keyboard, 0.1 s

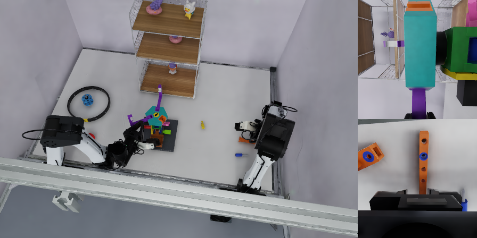R 351 1170 642, -24 97 9, -23 3 -97, 34. L -155 1037 634, 38 -3 93, 1 100 2, 12. Camera 1202, 1 84 54, 100 -1 0

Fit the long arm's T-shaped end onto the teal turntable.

R> f1 L> x12
